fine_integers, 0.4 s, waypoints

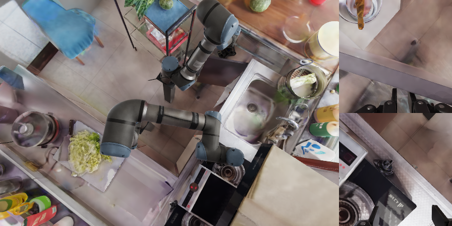R 551 -113 912, 0 0 -100, -70 71 0, 72. L 279 657 580, 11 -12 -99, -74 -67 0, 18. Camera 281 -199 1888, -9 13 -99, 83 56 0
55059,-11272,91217,-11929,29052,-21,7226,27882,65677,58043,28030,-12518,2261,1799

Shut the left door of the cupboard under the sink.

55076,-11286,91217,-11937,29049,-19,7237,29178,62538,57944,28231,-10910,3647,404
